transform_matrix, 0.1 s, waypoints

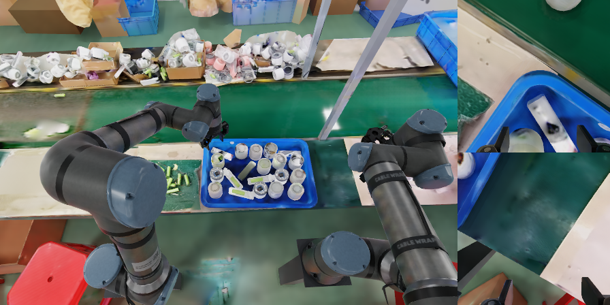R 260 -532 173, 0 0 -100, 51 -86 0, 71. L 482 32 86, 0 0 -100, 55 -84 0, 70. Camera -98 -22 975, 51 -1 -86, -5 -100 -2
right matrix: 0.863 0.506 0.001 0.260 0.506 -0.863 0.003 -0.532 0.002 -0.002 -1.000 0.173; gripper: 0.071
left matrix: 0.836 0.549 -0.004 0.482 0.549 -0.836 0.000 0.032 -0.003 -0.002 -1.000 0.086; gripper: 0.070

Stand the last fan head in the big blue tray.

right matrix: 0.862 0.507 0.000 0.259 0.507 -0.862 0.003 -0.532 0.002 -0.003 -1.000 0.172
left matrix: 0.908 0.419 -0.004 0.584 0.419 -0.908 0.001 0.067 -0.003 -0.002 -1.000 0.086; gripper: 0.071
